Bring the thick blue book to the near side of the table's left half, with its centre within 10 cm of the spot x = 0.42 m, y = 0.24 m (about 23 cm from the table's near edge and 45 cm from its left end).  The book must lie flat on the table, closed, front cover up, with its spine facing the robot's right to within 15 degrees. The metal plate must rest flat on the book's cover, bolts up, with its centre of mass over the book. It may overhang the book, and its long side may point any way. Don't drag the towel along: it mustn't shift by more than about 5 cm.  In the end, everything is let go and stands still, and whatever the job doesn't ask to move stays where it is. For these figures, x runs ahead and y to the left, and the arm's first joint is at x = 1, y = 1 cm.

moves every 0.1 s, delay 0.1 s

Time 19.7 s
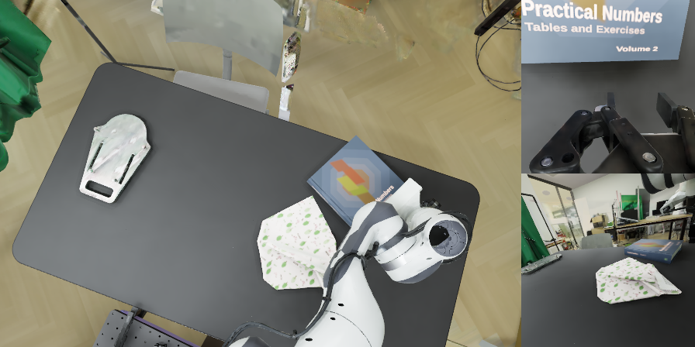C579 R608747267521596517569473567051e505649185

R500502497
hold
hold
hold
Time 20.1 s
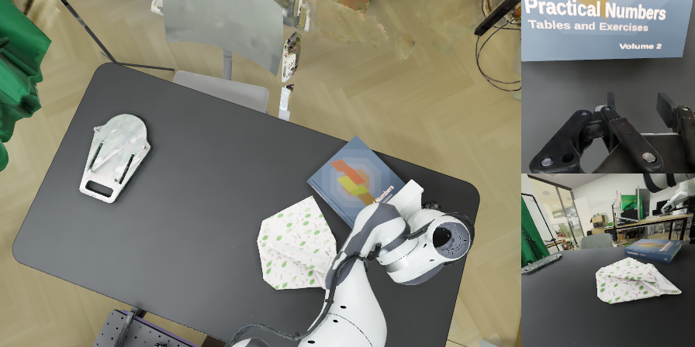C579 R608748266520597517569474567051e506649184

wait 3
R499502499499501500500
R497506499
R494514499498501501500
R493521500498502501500
R492526501498502501505
R493529502498502501505
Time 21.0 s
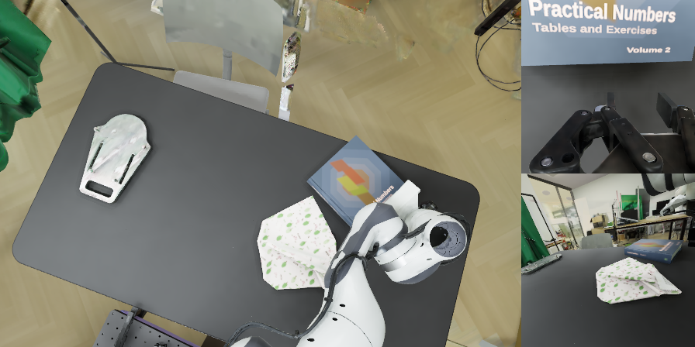C579 R606753265518597516570476568052e506651185

R495524504
R497519506
R497511508
R497505510
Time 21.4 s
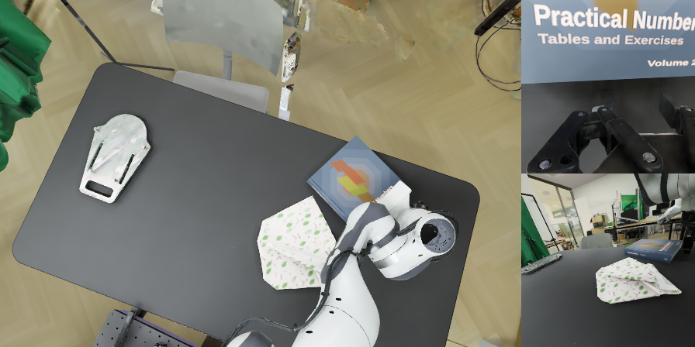C579 R604760266516598515570478568056e506655186

R495501511
R494499511
R493499512
R492499513
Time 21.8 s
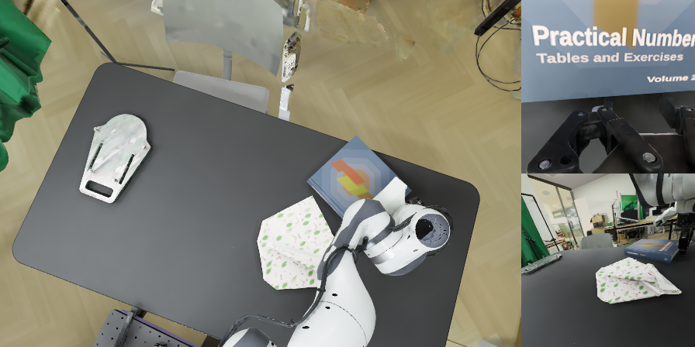C579 R602760269516598515570478568056e505656187

R491500516500501498500
R488500520501499498500
R484499529502496497495
R479500538502494496495
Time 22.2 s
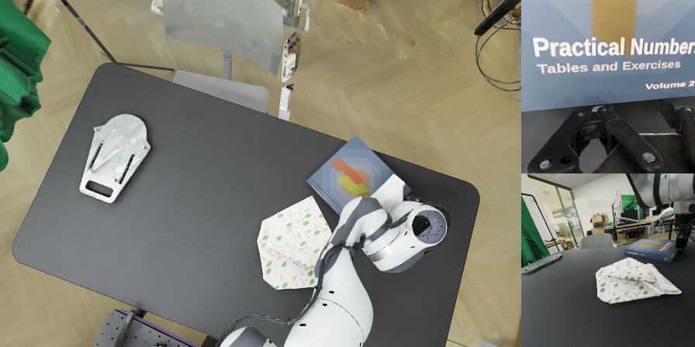C579 R601760270517597515570478568055e504656188

R474500546503491495493
R470501552503489494500
R467501555504487493495
R465502556504485494500
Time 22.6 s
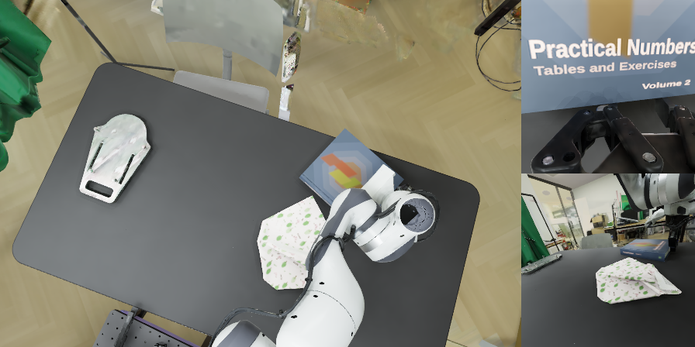C579 R595759281520596518563474573047e501657191

R463502554504485494500
R462502553504484494500
R470502540503488496500
R468502539503488496500
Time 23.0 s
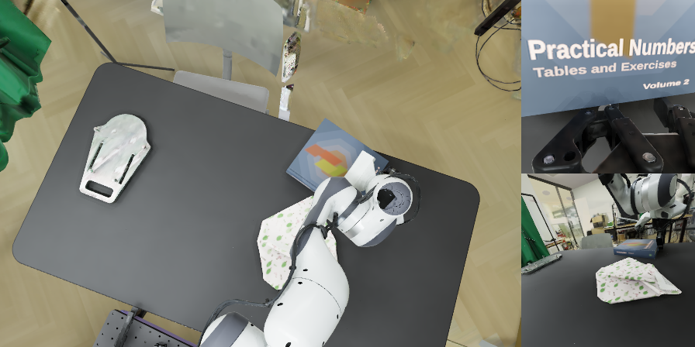C579 R587759293522595522552469579045e498659194

R465501539502487496500
R470501533502489497500
R464502535502488497500
R459502538502486497500
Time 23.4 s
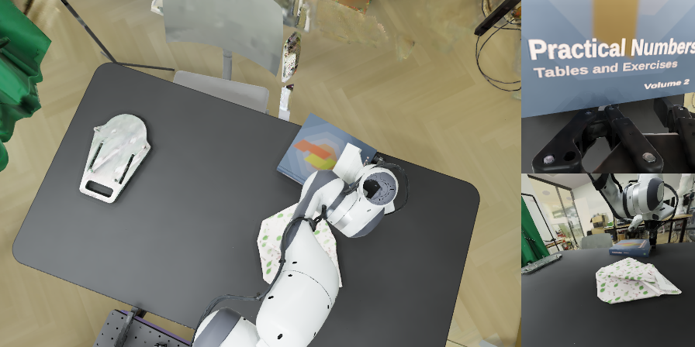C579 R581759300522594525545468583045e495660197

R465502531501488497500
R460502533501487497500
R456502534501487497500
R463502528501489498500
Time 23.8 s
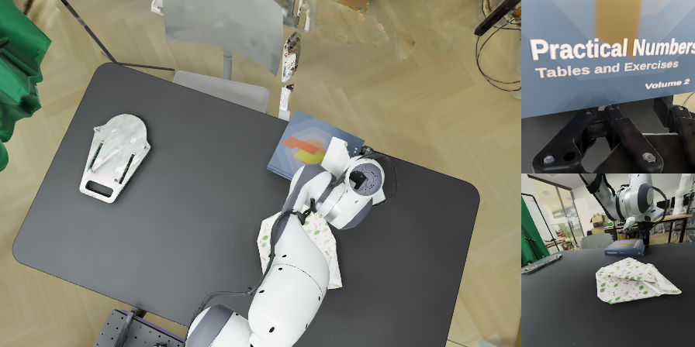C579 R574759306522594527536467587045e493660198

R458503529500488498500
R454503530500486498500
R460503525500488499500
R455503526500487499500
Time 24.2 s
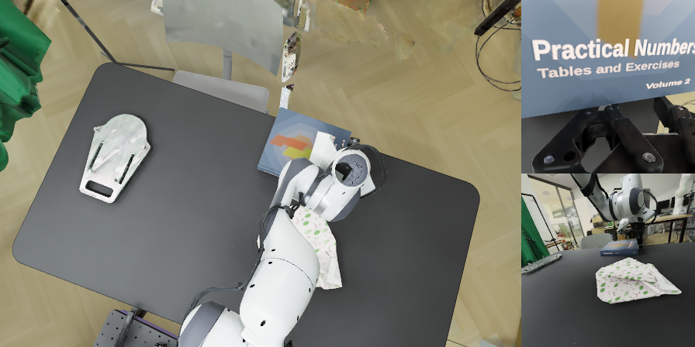C579 R566759312521594528528467590045e490660200

R451503527499486498500
R458503522499488498500
R453504523499487499500
R448504523499486499500
